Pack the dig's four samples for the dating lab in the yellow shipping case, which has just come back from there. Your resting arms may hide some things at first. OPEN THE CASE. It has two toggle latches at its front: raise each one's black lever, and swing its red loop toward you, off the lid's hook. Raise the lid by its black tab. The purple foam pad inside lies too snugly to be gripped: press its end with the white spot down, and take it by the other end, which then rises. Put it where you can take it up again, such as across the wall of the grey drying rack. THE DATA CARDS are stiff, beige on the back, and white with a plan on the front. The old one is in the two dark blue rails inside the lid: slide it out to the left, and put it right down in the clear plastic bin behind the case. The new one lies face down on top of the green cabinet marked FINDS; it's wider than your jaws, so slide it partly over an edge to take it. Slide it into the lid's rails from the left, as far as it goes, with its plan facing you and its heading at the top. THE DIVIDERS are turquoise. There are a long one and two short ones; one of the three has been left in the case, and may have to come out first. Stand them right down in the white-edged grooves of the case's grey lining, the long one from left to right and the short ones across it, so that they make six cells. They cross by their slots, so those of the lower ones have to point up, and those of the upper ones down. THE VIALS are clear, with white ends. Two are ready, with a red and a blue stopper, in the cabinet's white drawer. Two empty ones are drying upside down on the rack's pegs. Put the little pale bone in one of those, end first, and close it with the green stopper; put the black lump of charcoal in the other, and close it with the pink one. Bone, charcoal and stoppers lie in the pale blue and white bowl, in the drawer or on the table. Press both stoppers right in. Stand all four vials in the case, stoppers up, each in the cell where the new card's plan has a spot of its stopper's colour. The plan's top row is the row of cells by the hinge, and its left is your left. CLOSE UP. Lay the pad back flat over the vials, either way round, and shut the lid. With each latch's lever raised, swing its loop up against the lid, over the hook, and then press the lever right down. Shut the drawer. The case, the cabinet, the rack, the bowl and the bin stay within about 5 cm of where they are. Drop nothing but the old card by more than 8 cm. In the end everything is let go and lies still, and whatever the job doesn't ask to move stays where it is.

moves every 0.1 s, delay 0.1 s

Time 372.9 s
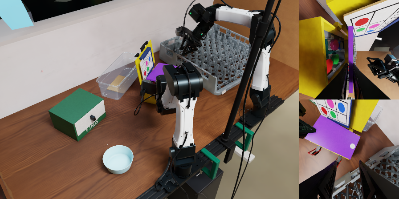C542 R542673534443582496491498600047 L515691498501521598507403521009

L498510497497499502500
L498509497497499502500
L498508497497499502500
L498507497497499502500
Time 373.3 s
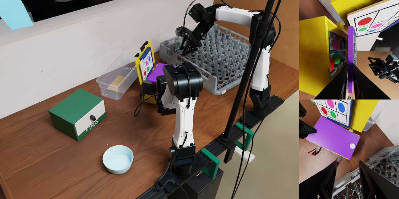C542 R542673534443582496491498600047 L515692498501522598507403522009

L497507497497499502500
L497503498501499502500
L497499498505499501500
L497496498507500500500
L497491500508500499500
L497486499508501500500
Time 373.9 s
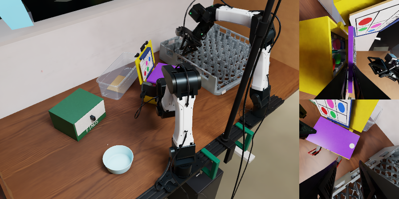C542 R542673534443582496491498600047 L515693497500518598508402518009

L495482498508501501500
L493478495507502504500
L492475494506502507500
L493472493506503510500
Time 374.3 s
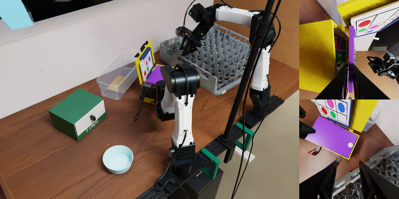C542 R542673534443582496491498600047 L513696493499520598510403520008

L494457497510504512500
L496460499509504512500
L498463502508504511500
L499467505507504510500
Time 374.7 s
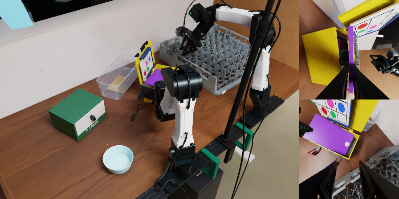C542 R542673534443582496491498600047 L513693491500521598520404521008

L499470506506504509500
L499472507505504509500
L500473508505504510500
L500474508506503508500
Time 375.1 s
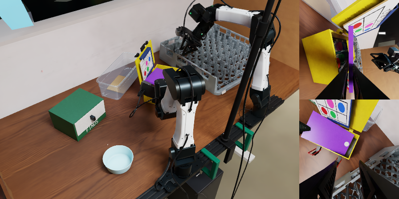C542 R542673534443582496491498600047 L513691491500523597527406522008

L500476507506503506500
L499477507506502504500
L499477507507502503500
L499477507507502503500
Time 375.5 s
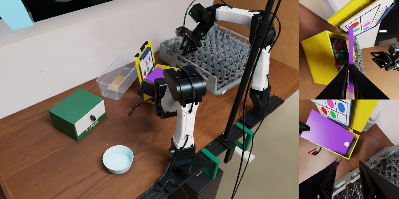C542 R542674534443582496491498600047 L513691491500523597530407522008

L499479507506502502500
L499479507506502502500
L499480506506501501500
L499482505505501500500
